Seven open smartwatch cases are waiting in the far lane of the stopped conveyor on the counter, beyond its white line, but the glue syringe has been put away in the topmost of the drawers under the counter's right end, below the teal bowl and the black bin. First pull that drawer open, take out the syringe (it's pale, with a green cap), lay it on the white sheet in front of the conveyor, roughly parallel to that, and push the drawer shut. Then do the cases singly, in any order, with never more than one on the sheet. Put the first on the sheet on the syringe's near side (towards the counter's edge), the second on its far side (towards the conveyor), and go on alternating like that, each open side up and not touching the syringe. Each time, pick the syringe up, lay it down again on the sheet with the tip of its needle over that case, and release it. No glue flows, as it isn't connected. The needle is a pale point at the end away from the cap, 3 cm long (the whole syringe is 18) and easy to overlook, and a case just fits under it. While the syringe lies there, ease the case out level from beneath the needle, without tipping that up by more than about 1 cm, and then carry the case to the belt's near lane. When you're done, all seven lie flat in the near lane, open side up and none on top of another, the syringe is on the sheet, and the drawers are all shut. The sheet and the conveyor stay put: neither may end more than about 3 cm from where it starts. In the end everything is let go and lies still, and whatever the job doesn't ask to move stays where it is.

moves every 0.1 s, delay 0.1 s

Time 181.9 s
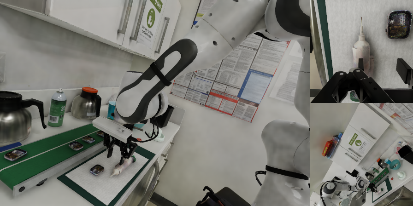C513 R491602381503600501408502540056e561457335

R521490501499499503500
R512490498499499503500
R507491497500499503500
R504491498500499503500
R504491498500499503500
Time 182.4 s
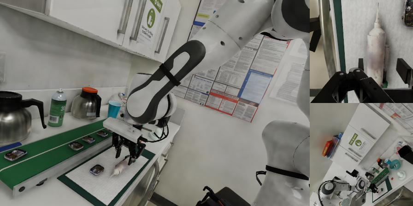C513 R497602383503600500408502540056e565454337

R504491498
R504492498
R503493498
R502496500
R501498501
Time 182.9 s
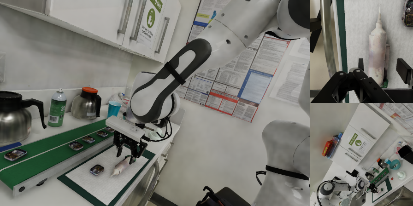C513 R498600382500600500408500539056e568453337

hold
R500502501
R499503501
R499502501
R499502501
R499502501
R499502501
R499502501
R499502501
R499502501
R498502501
R498501501
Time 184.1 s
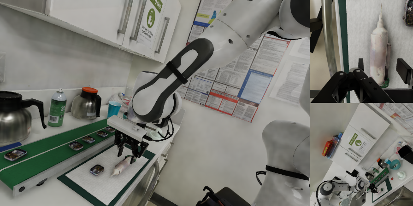C513 R498599382500600500408500539056e569452337

R498500500
R497500500
R497499500
R498499500
hold
hold
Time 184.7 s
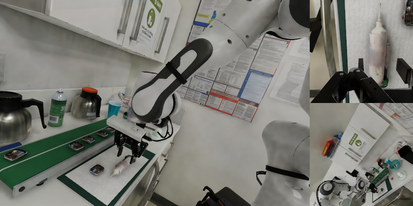C513 R498600382500600500408500539056e568453337

hold
R500507499
R500514499
R499521498
R497526499
R497526500
R497523502
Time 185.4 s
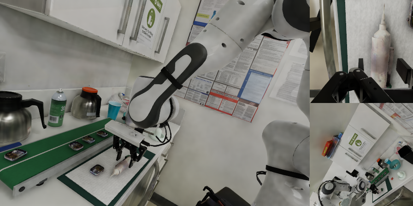C513 R498604381501600501408501539056e565454337

R497517502
R497513502
R497508501
R497506501
R497503501499501502460
